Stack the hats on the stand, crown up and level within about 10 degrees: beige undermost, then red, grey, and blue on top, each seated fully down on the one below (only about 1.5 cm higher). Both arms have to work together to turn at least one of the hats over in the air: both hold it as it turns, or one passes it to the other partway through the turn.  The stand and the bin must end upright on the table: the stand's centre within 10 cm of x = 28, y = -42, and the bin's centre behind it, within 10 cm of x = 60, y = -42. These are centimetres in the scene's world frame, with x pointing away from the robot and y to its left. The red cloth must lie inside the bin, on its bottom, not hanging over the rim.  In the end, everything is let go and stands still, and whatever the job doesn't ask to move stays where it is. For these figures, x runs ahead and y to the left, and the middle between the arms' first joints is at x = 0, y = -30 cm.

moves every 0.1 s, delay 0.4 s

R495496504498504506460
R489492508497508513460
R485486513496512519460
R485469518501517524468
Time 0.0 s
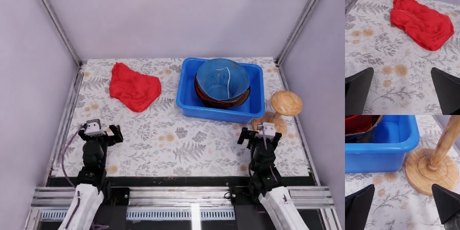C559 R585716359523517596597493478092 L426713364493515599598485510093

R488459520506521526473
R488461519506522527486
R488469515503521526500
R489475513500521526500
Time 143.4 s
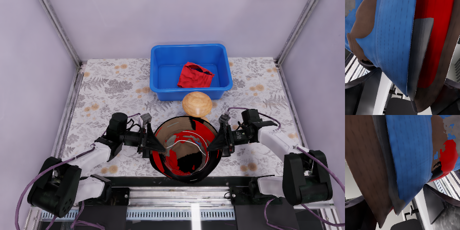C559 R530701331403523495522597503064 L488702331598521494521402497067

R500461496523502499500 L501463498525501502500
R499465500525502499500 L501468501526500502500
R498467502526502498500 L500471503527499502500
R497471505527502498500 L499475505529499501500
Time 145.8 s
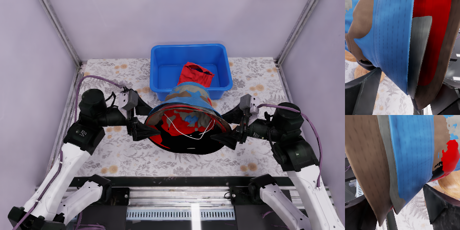C559 R529658334405509529530503595064 L487658339599508508509496400068

R505490521536498495500 L505492525536506497500
R505491522535497494500 L504493525536506497500
R506493522535496493500 L504496525535506497500
R506493521535496492500 L504498526535506498500
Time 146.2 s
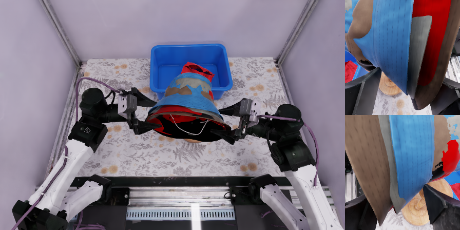C559 R530656339405504532531477592064 L488656345600503507506523403068

R506495522534495492500 L504498528535505498506
R507496522534496492500 L505499530535505498500
R508497523534496491500 L506498530534504497500
R508497524534496491500 L506498531534504497500
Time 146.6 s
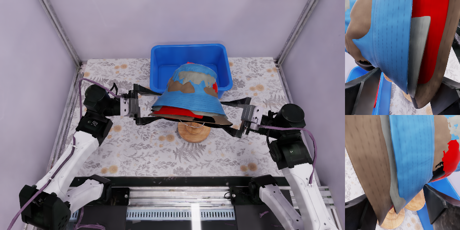C559 R533654345406499534530450581065 L491654352600498502502549413069

R508497525535497491500 L506496531535503497500
R508500526535497490500 L506496533535503497500
R510502526535498490500 L507497533535503497506
R511506528533498489500 L509500533535503498500
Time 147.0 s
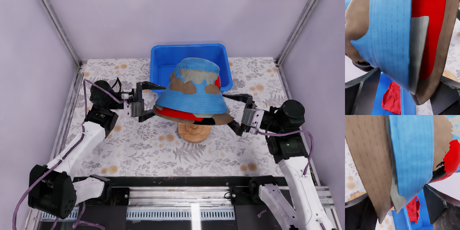C559 R536655352405498532524429566065 L493656359600497495499571429070

R512508528533499489500 L510502533535503498500
R513512530532500488500 L510505535535502498500
R513515529530500488500 L510508535533502498500
R510513523524501491500 L507506527525501499500
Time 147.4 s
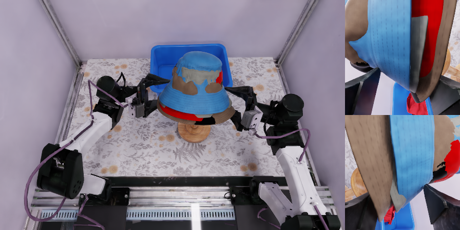C559 R539656360404498529516412545066 L495658368599497490498587451071

R507516518517501494500 L505509520519501499506
R505517515512503496506 L503511514513500499500
R506520515509504497500 L503515513509499499500
R506522516506504498500 L503517514506498499500
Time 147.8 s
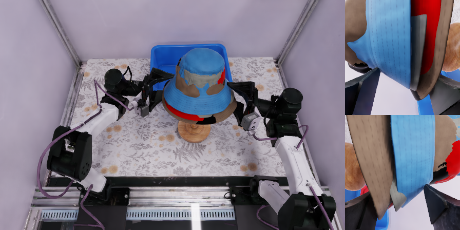C559 R542659367404500526506402520066 L499661377599499486498598479072

R505520515504504499500 L503516512504498499500
R505518514503505499500 L502515512503497499500
R505518514502505499500 L502515511502497499500
R505517514502505499500 L501515512502496499500
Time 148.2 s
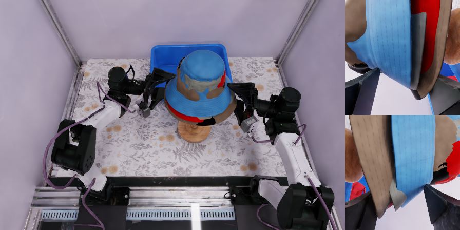C559 R544662369403500525502400507066 L499663380599500483498600492072

R505518515501505499500 L501515512501496499500
R505517514500506500500 L501514512500496500500
R505514513499506500500 L501511511499496500500
R505511512499506500500 L501509510499496500500
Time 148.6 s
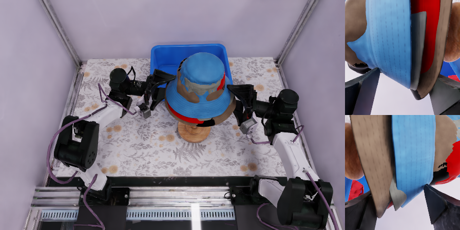C559 R544665370403500524501400503066 L500666381598500482499600497073

R505511512497506500500 L501509510498495500500
R505511512497506500500 L501509510497495500500
R505511512496506501500 L501509511497495500500
R505511512496506501500 L501509511496495500500
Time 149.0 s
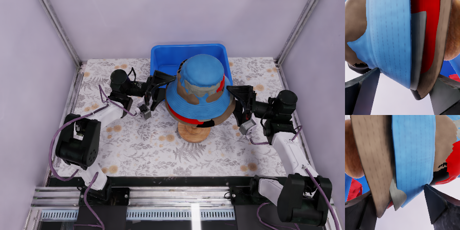C559 R544667370403500524500400500066 L500667381598500482499600500073

R505509511497506501500 L501507510496496500500
R504504509497505500500 L500503508497496500500
R503500507499505500500 L500499506499496499500
R503498505499504500500 L500497505500497499500
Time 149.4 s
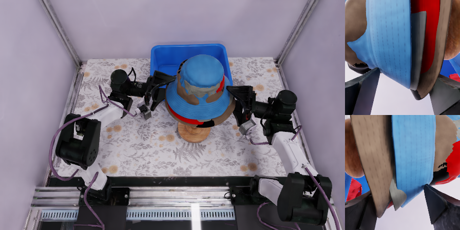C559 R544668370403500523500400499066 L500668382598501482499600500073

R502497504500503500500 L499496504501497499500
R502497503 L499497503
R501497502 L499497501
R501497501 L500497500
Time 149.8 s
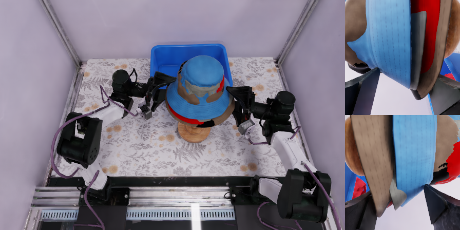C559 R545670372403500525500400502067 L500670383599501483499600497073

R500497500 L500497499
R500497500 L500497499
R500497500 L500497499
R500498500 L500497498
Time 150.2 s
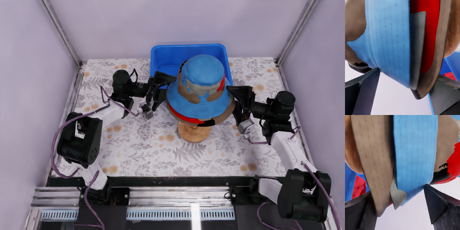C559 R545670373404501527500400502067 L500670383599500485499600496073

R500498500 L500497498
R499498500 L499497498
R500498500 L499497498
R500498500 L499497498
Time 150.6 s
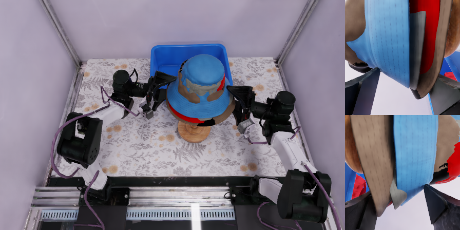C559 R545670373404501528500400502067 L500670384599500485499600496073

L500498498
L500498498
L500498498
L499498498
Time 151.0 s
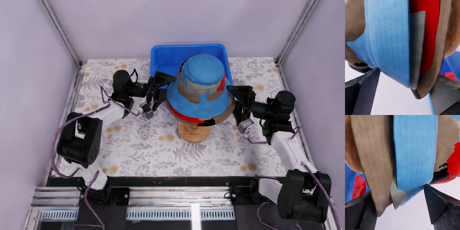C559 R545670373404501528500400502067 L500670384599500485499600496073

R499514499 L499513498
R498529499 L498528497
R498537499 L498535497
R499549499 L499546500
R500552499 L500550502
R500549498 L501547502
R500547497 L500546501
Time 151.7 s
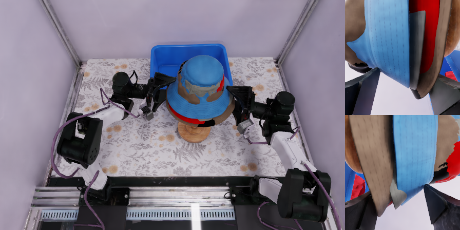C559 R545672373404500528500400501066 L500673383599500486500600498073

R499541497 L500540500503501499500
R499536496 L500535499504501499500
R499532495 L500531499503501499500
R499522494 L500521498503501499500
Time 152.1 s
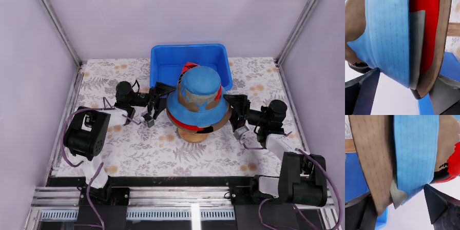C559 R545686374404501527500400504066 L500686383599500486499600494073

R500518494 L501518498503501499500
R499517494 L500517498503502500500
R500519494 L501519498
R499518493 L501518498
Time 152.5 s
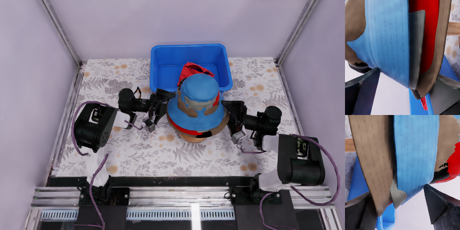C559 R545696374404501527500400504066 L500696383599500487499600494073

R499517493 L501517498
R499517492 L501517498
R499519492 L500519497
R499520492 L500521497
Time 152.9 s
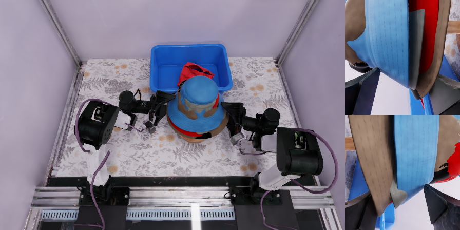C559 R545698374404500527500400501066 L500699383599500487500600497072

R499517492 L500518497
R499513492 L500514497
R499510492 L501511497
R499509492 L501510497
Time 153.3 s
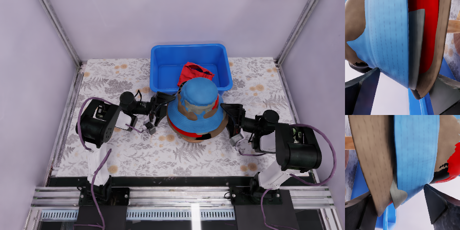C559 R545700374404500527500400501066 L500701383599500487500600497072

R499510492 L501511497
R499510492 L500511497
R499509493 L500509498
R499505496 L500505499
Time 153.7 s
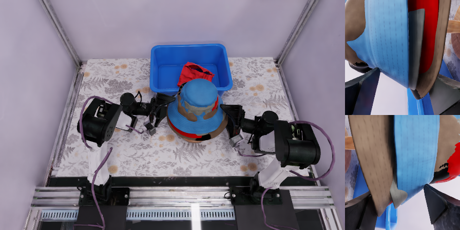C559 R545702374404500527500400501066 L500702383599500487500600498072

R500501498
R500501498
R500501498
hold
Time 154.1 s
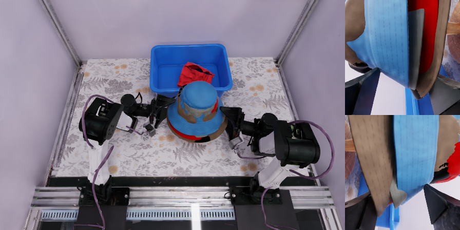C559 R545704373404500528500400502066 L500705383599500485499600498072

hold
R499501499499499500527 L500501500499500500521
R499501499499499500527 L500500500499500500521
R499501499499499500521 L500501500498500500516
L501503500496499501500
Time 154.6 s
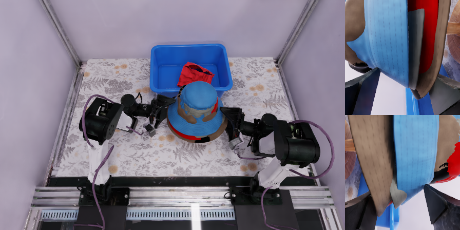C559 R545704373404500528500400501066 L500705383599500485499600498072

L501504501496499501500
L500504501495499501500
L499504501496499501500
R509498493500505499500 L487503499496494502500
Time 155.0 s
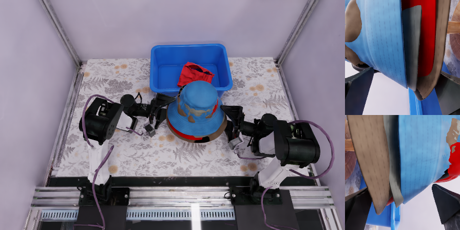C559 R545705373404501529500400502092 L500704382599500485500600501092

R519498486500511497500 L476503496496489503500
R524497482499514496500 L468499495498485504500
R526498485499515496500 L467488501504483503500
R522505489496514497500 L472486504506485502500
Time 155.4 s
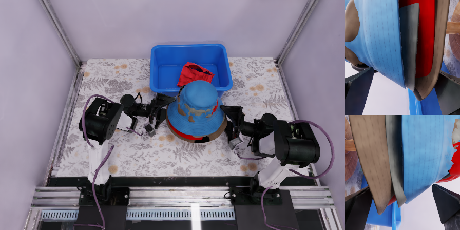C559 R545705373404501529500400503092 L499705382599500485500600500092

R515514494493510499500 L482493505505489502500
R513515495492509499500 L484497505503491502500
R511511497494507499500 L485496504504492502500
R512508496495508499500 L485492503505492501500
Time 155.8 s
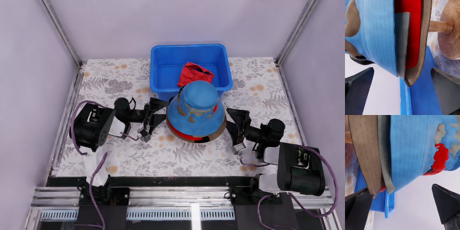C559 R551701367408503539496400498092 L491706379600504495496600494092

R511507495496507499500 L486490503505492501500
R510508495495506499500 L487490503505493501500
R510508495496506499500 L487491502505493501500
R510507495496506499500 L487491502505493501500
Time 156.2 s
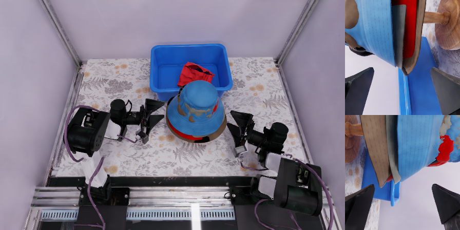C559 R554703365412506547495400502092 L487707379600506503494600493092

R508507497496505500500 L489491502505495501500
R505508498496503500500 L492491503505496500500
R503508500496502501500 L495491504505497500500
R502507500497502501500 L496491503505498500500
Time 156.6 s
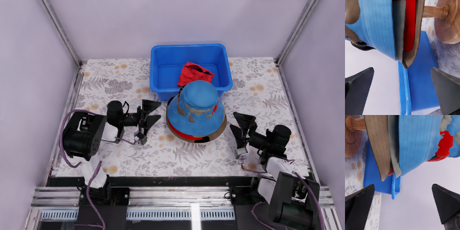C559 R557703363414508551493400503092 L484707378599507509493600493092

R502504501 L497491503505498500500
R502504501 L497491503505498500500
R502501502 L497491503504498500500
R502499502 L497494502503499500500
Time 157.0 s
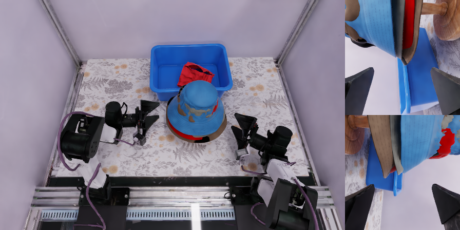C559 R558704363416509553493400505092 L482707378599508511493599493092

R502499501 L499497501
hold
hold
hold
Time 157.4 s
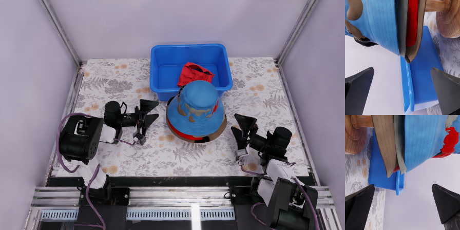C559 R558705363416509554493400507092 L482705379599508513493600496092

hold
hold
hold
hold
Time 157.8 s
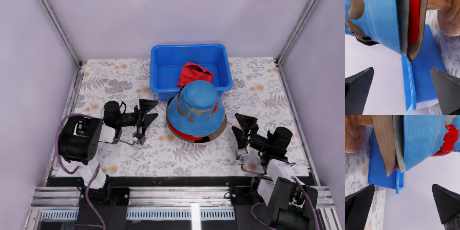C559 R559705363417509555493400507092 L481705379599508513493600497092

hold
hold
hold
hold
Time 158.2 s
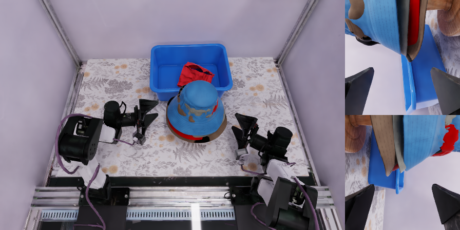C559 R559705363417509555493400507092 L481705379599508513493600497092

hold
hold
hold
hold
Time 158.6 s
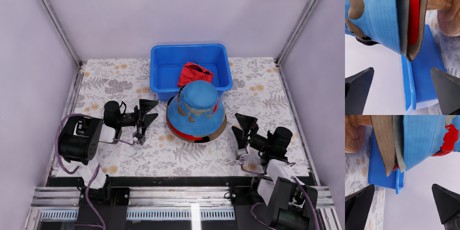C559 R559705363417509555493400507092 L481705379599508513493600497092

done
